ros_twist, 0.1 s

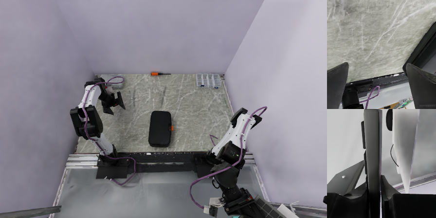R -263 -315 378, -88 -45 -14, 31 -33 -89, 9. L 303 293 127, 11 -34 -93, 25 -90 36, 88. Camera -187 13 955, 51 -2 -86, -2 -100 2

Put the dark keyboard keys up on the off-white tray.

right_twist: {linear: {x: 0.016, y: -0.056, z: -0.065}, angular: {x: 0.07, y: 0.03, z: 0.02}}
right_gripper: {position: 0.000}
left_twist: {linear: {x: 0.000, y: 0.000, z: 0.000}, angular: {x: 0.00, y: 0.00, z: 0.00}}
left_gripper: {position: 0.088}
